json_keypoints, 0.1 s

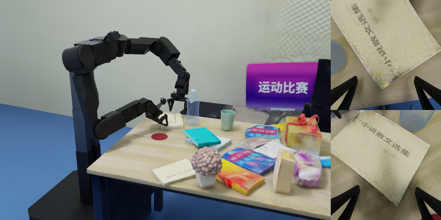R 305 143 39, 33 53 -78, 84 -54 0, 96. L 346 326 49, -5 -37 -93, -98 18 -2, 96. Camera 977 -1674 820, -31 88 -34, 94 34 0
{"right": {"points": [264.9, 80.0, 132.5, 256.0, 174.2, 38.6, 353.9, 111.9, 38.6]}, "left": {"points": [352.4, 370.9, 159.9, 289.0, 337.1, 47.6, 403.2, 315.6, 49.8]}}

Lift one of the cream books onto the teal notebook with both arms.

{"right": {"points": [266.6, 77.2, 116.9, 257.7, 171.9, 23.0, 356.6, 108.2, 23.2]}, "left": {"points": [347.8, 374.2, 137.4, 283.2, 339.8, 25.7, 398.6, 319.1, 26.9]}}
